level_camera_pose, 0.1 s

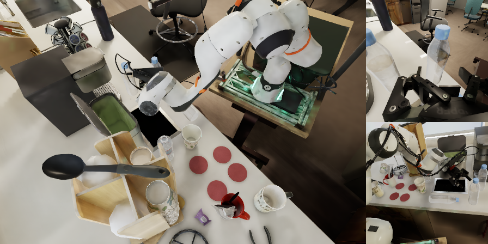R -144 778 746, -4 45 89, 100 -1 5, 87. Camera 923, 0 85 52, 100 0 0
R464694436496545589600499505087

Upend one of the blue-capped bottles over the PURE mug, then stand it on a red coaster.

R464701447495545589600499506087
